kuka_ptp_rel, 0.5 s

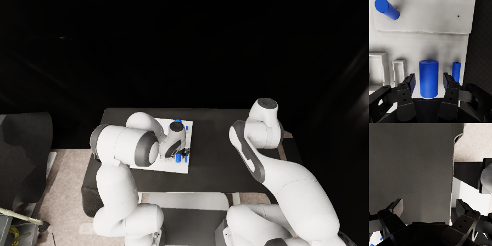R joints -1 -41 0 -154 0 111 45, 320 -251 308, -3 1 -100, -100 1 3, 85. L joints 3 16 -22 -147 19 161 -79, 412 78 37, 0 0 -100, -4 -100 0, 46. Camera -154 41 1202, 57 0 -82, 0 -100 0

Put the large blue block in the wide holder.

L: PTP_REL {A1 -0.03, A2 0.26, A3 0.04, A4 0.19, A5 0.03, A6 0.04, A7 -0.06}
L: GRIP(5.1)
